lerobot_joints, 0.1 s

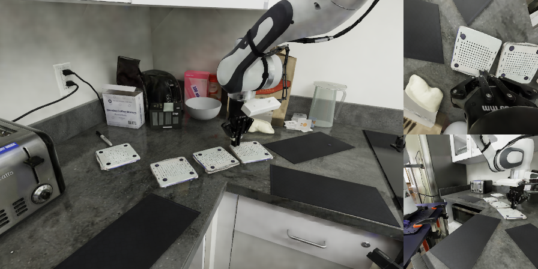R joints -8 47 8 -90 -9 137 -13, 699 -10 38, 0 0 -100, -28 96 0, 11. Camera 42 357 447, 84 -30 -46, -33 -95 3
{"j1.pos": -8.0, "j2.pos": 47.3, "j3.pos": 8.3, "j4.pos": -90.0, "j5.pos": -8.9, "j6.pos": 137.4, "j7.pos": -13.4, "grip.pos": 13}

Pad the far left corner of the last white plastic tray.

{"j1.pos": -8.0, "j2.pos": 46.4, "j3.pos": 8.2, "j4.pos": -91.0, "j5.pos": -9.3, "j6.pos": 137.9, "j7.pos": -13.1, "grip.pos": 0}
